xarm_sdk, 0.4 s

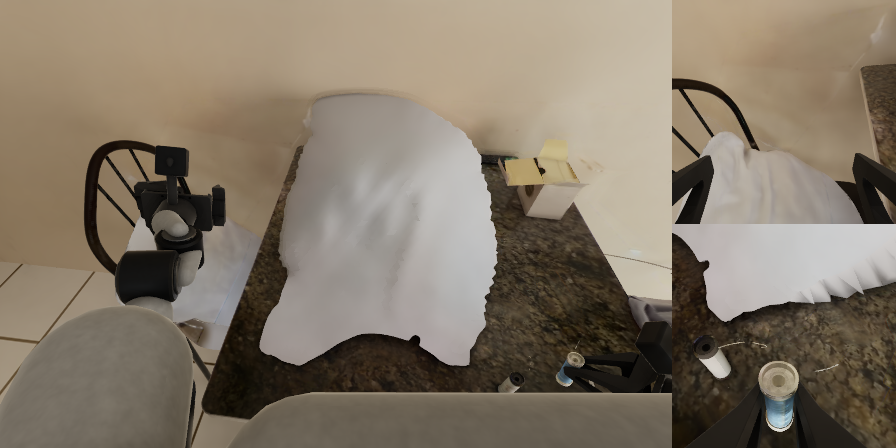R 249 -280 80, 62 58 -53, 68 -73 1, 19. L 537 327 172, 96 13 -23, 9 -98 -17, 89. Base. Camera 65 62 560, 70 0 -71, 0 -100 0
right.set_servo_cartesian([249.4, -279.6, 80.3, 178.9, -58.3, 44.1])
right.set_gripper_position(178)
left.set_servo_cartesian([536.8, 327.2, 171.7, -143.5, -73.1, -30.2])
left.set_gripper_position(843)
base.move(0.0, 0.0, 0.0)

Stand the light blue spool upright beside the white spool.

right.set_servo_cartesian([226.8, -274.2, 64.1, 180.9, -66.1, 44.9])
right.set_gripper_position(54)
left.set_servo_cartesian([536.9, 327.2, 171.5, -143.5, -73.1, -30.3])
base.move(0.0, 0.0, 0.1)
